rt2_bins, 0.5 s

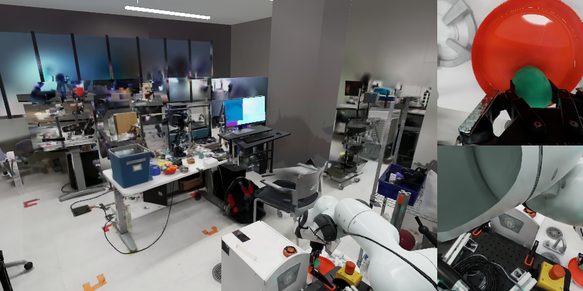R 556 -405 -319, 1 0 -100, -27 96 0, 54. Camera -160 690 781, 81 -50 -31, -53 -85 0

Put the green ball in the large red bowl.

0 128 128 128 128 128 128 215
